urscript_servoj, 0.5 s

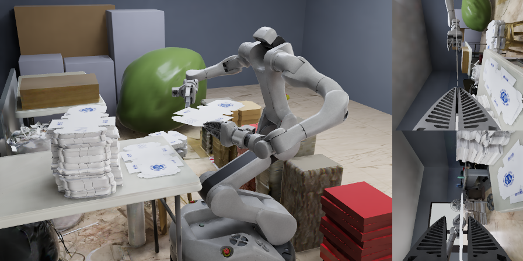R joints -117 -63 32 -109 134 -62 25, 346 -143 264, 37 93 0, 2 -1 -100, 49. L joints 115 73 -24 -100 49 -61 37, 365 169 242, 37 -93 0, -3 -1 -100, 1. Camera 965 1687 814, -32 -88 -34, -94 34 0
servoj([-2.0421, -1.0917, 0.5584, -1.9108, 2.3303, -1.0827, 0.4322]) # right
rq_move(152) # right
servoj([2.0038, 1.2716, -0.4248, -1.7422, 0.8598, -1.0566, 0.6536]) # left
rq_move(252) # left

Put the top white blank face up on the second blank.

servoj([-2.2765, -0.8953, 0.7829, -1.9597, 2.3593, -1.0247, 0.3970]) # right
rq_move(148) # right
servoj([2.0575, 0.9138, -0.2096, -2.0506, 0.9667, -0.5234, 0.3594]) # left
rq_move(255) # left
